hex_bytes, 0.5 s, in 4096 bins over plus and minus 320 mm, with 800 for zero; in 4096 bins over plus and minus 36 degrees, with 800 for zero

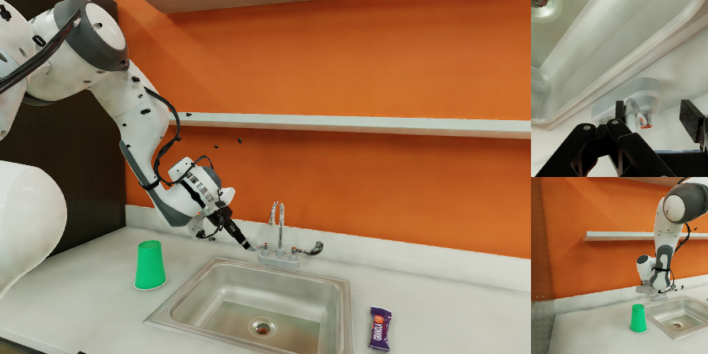R -59 363 835, 57 79 24, -42 2 91, 55. Camera 560, 1 16 99, 100 -4 0

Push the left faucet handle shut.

7F18DD82F85E7458715E1
